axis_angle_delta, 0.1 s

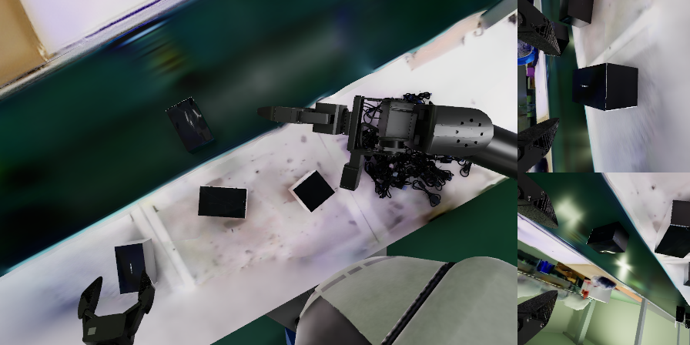R 420 -30 199, 60 70 -39, 3 47 88, 92. L 269 419 116, 67 -24 -70, 34 94 0, 92. Camera 292 55 890, 3 -2 -100, -48 -88 0

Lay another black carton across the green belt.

right position: 0.0 0.0 0.0
left position: -0.1 0.0 -0.5; rotation: 0.71 0.57 -0.41 0.2; gripper: 9.2
